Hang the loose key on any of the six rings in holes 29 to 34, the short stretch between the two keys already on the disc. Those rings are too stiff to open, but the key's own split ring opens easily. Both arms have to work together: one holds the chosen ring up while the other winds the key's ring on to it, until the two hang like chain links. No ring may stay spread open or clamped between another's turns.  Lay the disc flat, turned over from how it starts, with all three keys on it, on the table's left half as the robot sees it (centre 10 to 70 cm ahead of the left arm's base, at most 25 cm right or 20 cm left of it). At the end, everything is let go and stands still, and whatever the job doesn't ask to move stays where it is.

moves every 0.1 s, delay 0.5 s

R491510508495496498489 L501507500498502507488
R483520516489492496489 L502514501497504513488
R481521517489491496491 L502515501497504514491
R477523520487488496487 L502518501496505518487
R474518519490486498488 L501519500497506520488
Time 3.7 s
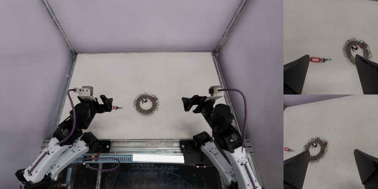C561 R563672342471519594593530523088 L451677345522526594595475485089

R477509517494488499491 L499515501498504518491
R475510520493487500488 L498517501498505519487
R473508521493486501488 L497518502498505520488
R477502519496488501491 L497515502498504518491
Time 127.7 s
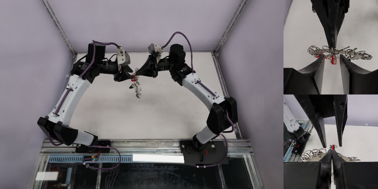C561 R495651364401501487487502599002 L491652364591537518513515402030

hold
hold
hold
hold
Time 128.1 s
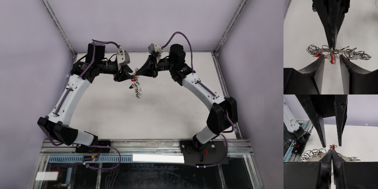C561 R495651364401501487487502599002 L491652364591537518514512402030

hold
hold
hold
hold
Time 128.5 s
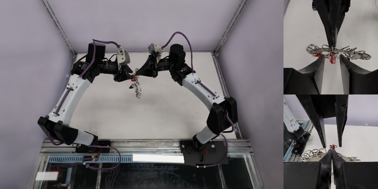C561 R495651364401501487487502599002 L491653364591538518515511402030

hold
L501500501
L502501502
L502501502501500500495
L502501502501500500495
L502500502501500500495
L502500501501500500495
L502500501501500500495
L502500501501500500495
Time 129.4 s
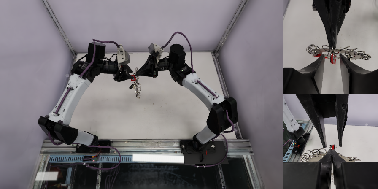C561 R495651364401501487487502599002 L491652364591538518514511402030

L501500502501499500495
L500500502501499500495
L500500502501499500495
L500500502501499500495
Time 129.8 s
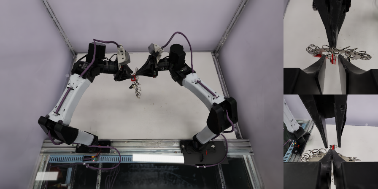C561 R495651364401501487487502599002 L491653364591538518514511402023

L500500502501499500495
L500501502500499500508
hold
hold
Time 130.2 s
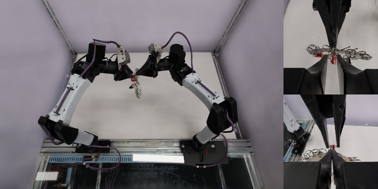C561 R495651364401501487487502599002 L491653364591538518514511402019

hold
hold
hold
hold
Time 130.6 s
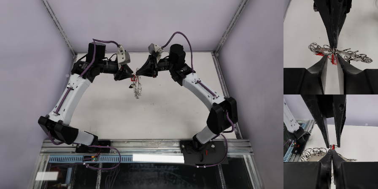C561 R495651364401501487487502599002 L491652364591537518515512402019

hold
hold
hold
hold
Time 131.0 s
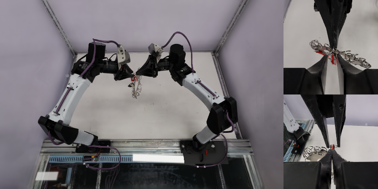C561 R495651365401501487487502599002 L491652364591537518515511402019

hold
hold
hold
hold
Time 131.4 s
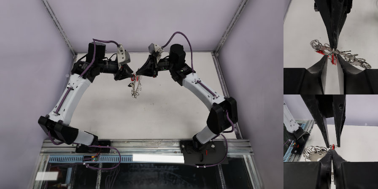C561 R495651365401501488488502599002 L491652365591537519515512402019

L499501499507503502500
L500501498515506503500
L500501498521509504500
L500500497526510505500
L500499498528511506500
L500499498529511506500
L500499498529511506500
L499499498529511506500
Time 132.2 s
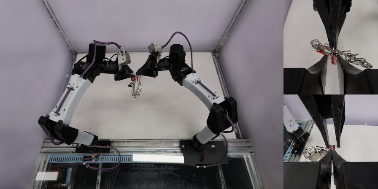C561 R495651365401502488488503599002 L492653365591537518513517402019

L499500498529511507500
L499500499529512507500
L499501499529511507500
L499501499529511507500
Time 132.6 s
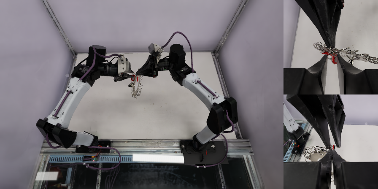C561 R495652365401502488488503599002 L492653364591537518503539408019

L498499499530511506500
L498497499530511506500
L498497500523508504500
L498497500515505503500
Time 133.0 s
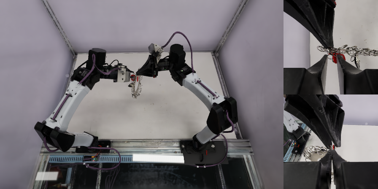C561 R495651365401502488488503599002 L492654363591537518491561421019

L498497500509503502500
L498497500506501502500
L499498499504501501500
L499498499503501501500
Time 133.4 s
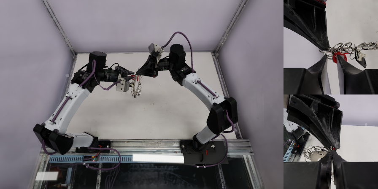C561 R495651365401501487487502599002 L492655363591537517480577440019

L498498500
L498498499
L499498499
L500498498
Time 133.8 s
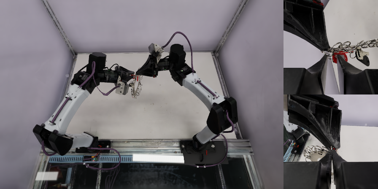C561 R495651365401501487487501599002 L492655363591537517477582447019

L499498498
L499498499
L499498499
L500498499
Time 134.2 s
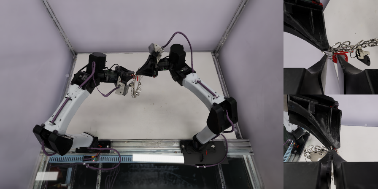C561 R495651365401501487487501599002 L492655363591537517476583449019

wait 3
L500498500500500500514
L500498500500500500510
L500497500500500499508
R500499502 L501497499
R500499502 L501498499
R500499502 L502498498
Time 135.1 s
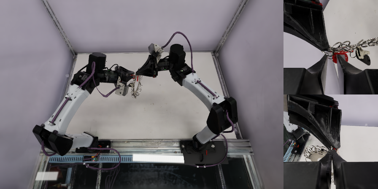C561 R495651364401501487487502599002 L491655363591538517475583449020

R500499502 L502498498
R500499502 L502498498
R500499502 L501498499
R500499502 L501498499
